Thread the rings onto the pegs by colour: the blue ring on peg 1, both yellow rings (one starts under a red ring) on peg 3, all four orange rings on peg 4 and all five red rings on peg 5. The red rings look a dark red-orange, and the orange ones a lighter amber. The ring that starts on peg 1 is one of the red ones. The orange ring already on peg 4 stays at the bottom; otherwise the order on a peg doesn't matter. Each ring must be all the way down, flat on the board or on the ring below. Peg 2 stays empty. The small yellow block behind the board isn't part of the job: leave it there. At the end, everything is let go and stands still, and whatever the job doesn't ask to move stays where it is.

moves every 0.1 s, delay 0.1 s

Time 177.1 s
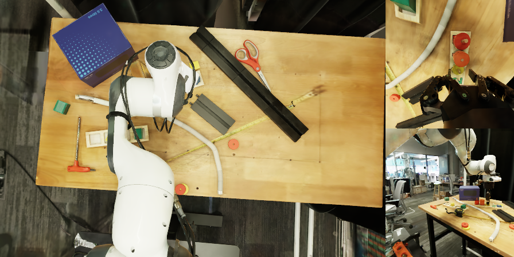C586 R478749309500600502470498595054e470645194

R522437472497522500500
R531439460497525501500
R534454452497524501500
R534467447497523502500
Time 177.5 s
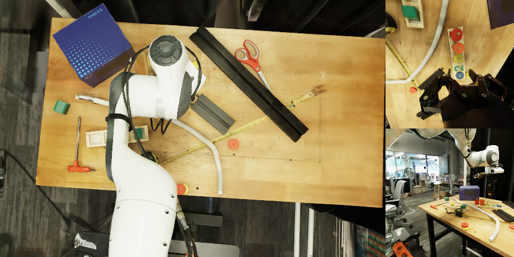C586 R486735306502600503489498599054e471637189

R528478448497520503500
R526487450498519503500
R526492453499519502500
R524494457500519502500
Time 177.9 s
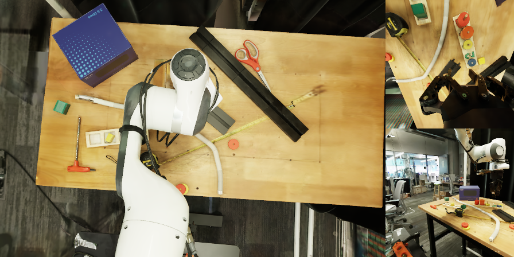C586 R497731295502600500510500600054e473628183

R524496458500519502500
R525498458501519503500
R524499460501518503500
R524501460501519502500
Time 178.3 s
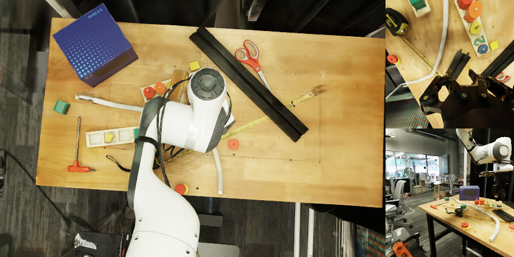C586 R507734285502600499527500596054e475624178

R524503461501519502500
R522503464501519502500
R522505464501519502500
R523507465502519502500
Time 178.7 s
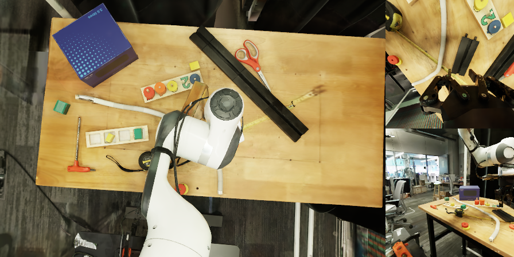C586 R516739275502600498544500590054e477621175

R521507467502519502500
R521509467502520502500
R520509469501520502500
R516506473501518502500
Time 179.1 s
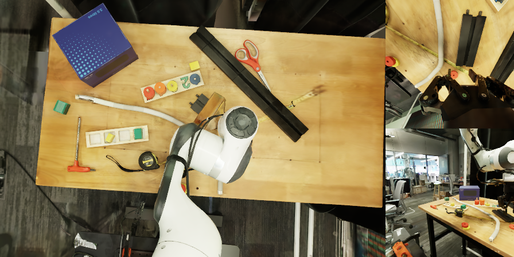C586 R525745265502600498560500580054e478620174

R513505478502520502500
R510504483502522502500
R505501489502518502500
R501502495502512502500
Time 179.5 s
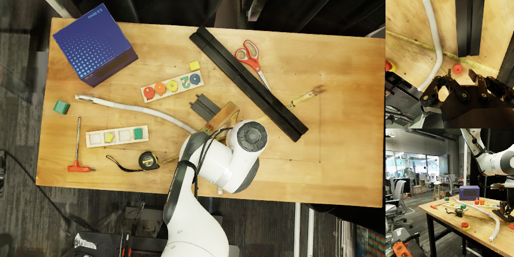C586 R530750259502600498572500569054e480620173

R498504499502507502500
R498505501501504502500
R498504502
R498503503
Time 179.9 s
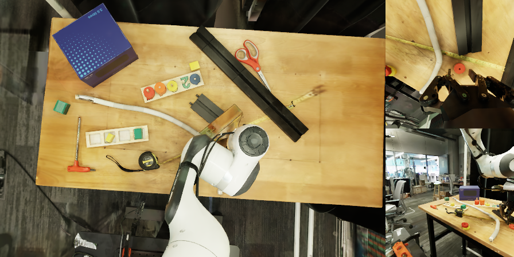C586 R531753257501600499578500562054e480621174

R499503504
R498503505
R498502505
R498502505
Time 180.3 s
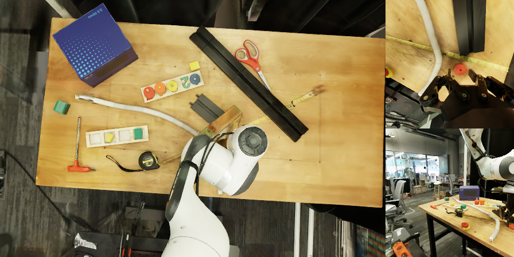C586 R531755256501600498579500562054e480622175

R498502505
R498499505
R497497506
R497496506
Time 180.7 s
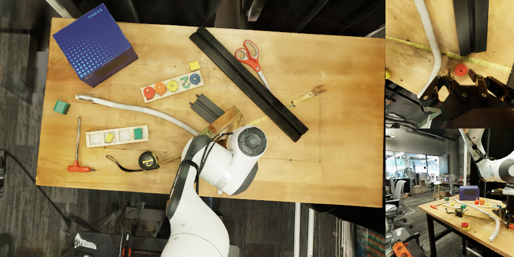C586 R531757256501600498579500562054e480622176

R497495506
R497495506
R498495505
R499495505
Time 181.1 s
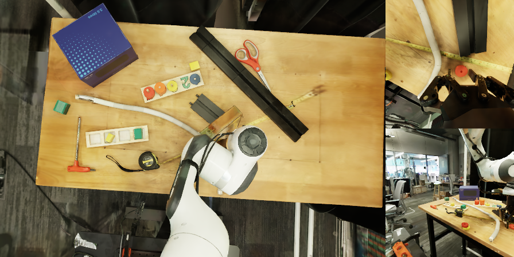C586 R531757257501600499579500561054e480623176

R499496503
R499497501
R499498499
R499498498
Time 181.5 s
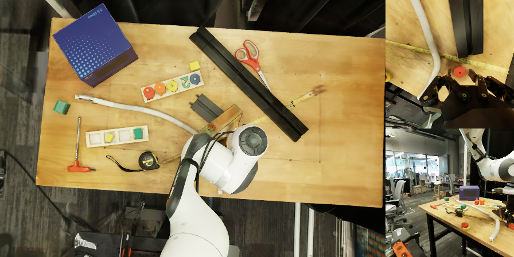C586 R531756258500600500580500561054e480623176

R499499498
R499499498
R499499498
R500499498
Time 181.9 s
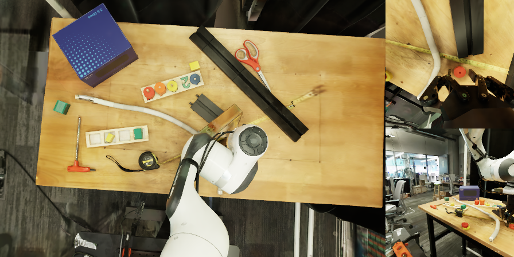C586 R531756258500600500579500561054e480623176

hold
hold
hold
hold
